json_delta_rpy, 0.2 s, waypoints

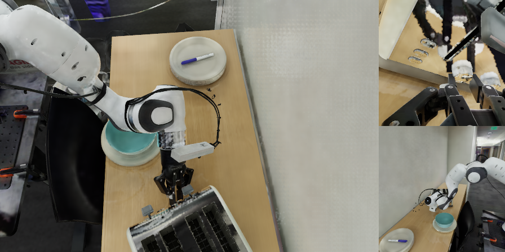R 671 -231 51, 1 -83 -56, -77 -37 52, 27. Camera 701 -424 926, 3 45 -89, 100 -6 0

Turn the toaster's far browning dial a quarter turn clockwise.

{"arm": {"position": {"x": 0.9, "y": 1.9, "z": 0.9}, "rotation": {"roll": 5.5, "pitch": -14.2, "yaw": -1.2}, "grip": 0.00}}
